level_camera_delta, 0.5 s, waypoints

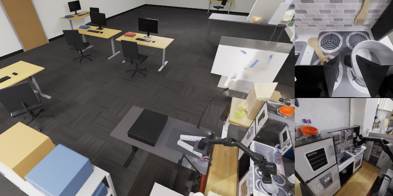R 1079 1444 639, 61 73 -31, -45 -1 -89, 42. Camera 1508, 0 64 77, 100 0 0

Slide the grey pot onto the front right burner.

R503508499501500501498
